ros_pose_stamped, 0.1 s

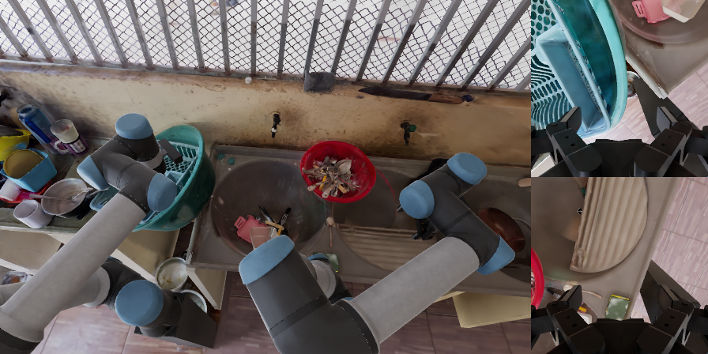R 277 -481 295, -2 2 -100, -96 -28 1, 85. L 326 304 297, -2 3 -100, -67 -74 -1, 85. Camera -118 -49 1072, 56 2 -83, 8 -100 2
right_pose: {position: {x: 0.2771, y: -0.4809, z: 0.2948}, orientation: {x: -0.800, y: 0.600, z: 0.016, w: 0.003}}
right_gripper: {position: 0.0850}
left_pose: {position: {x: 0.3262, y: 0.3044, z: 0.2975}, orientation: {x: -0.933, y: 0.359, z: 0.015, w: 0.010}}
left_gripper: {position: 0.0850}

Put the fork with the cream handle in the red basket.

right_pose: {position: {x: 0.2666, y: -0.4949, z: 0.2937}, orientation: {x: -0.783, y: 0.622, z: 0.019, w: 0.005}}
left_pose: {position: {x: 0.3261, y: 0.3044, z: 0.2974}, orientation: {x: -0.933, y: 0.359, z: 0.015, w: 0.010}}
